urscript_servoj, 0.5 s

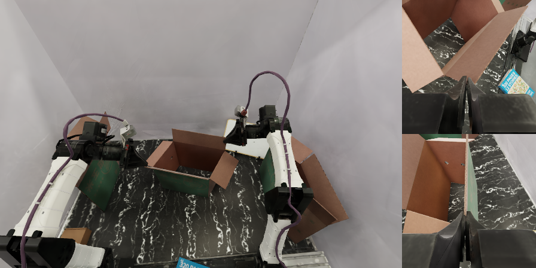R joints -1 116 131 -75 -72 -55, 417 -162 343, 18 95 -27, 98 -20 -5, 2. L joints -1 85 95 -67 60 30, 293 163 332, 27 -87 -41, -85 -42 33, 0. Camera -78 -56 867, 71 0 -71, 2 -100 1
servoj([-0.0206, 2.0169, 2.2860, -1.3101, -1.2616, -0.9550]) # right
rq_move(250) # right
servoj([-0.0131, 1.4752, 1.6659, -1.1641, 1.0493, 0.5183]) # left
rq_move(255) # left

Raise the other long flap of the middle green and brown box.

servoj([-0.0152, 2.0301, 2.2498, -1.4206, -1.2816, -0.9178]) # right
rq_move(255) # right
servoj([-0.0131, 1.4752, 1.6659, -1.1732, 1.0464, 0.5262]) # left
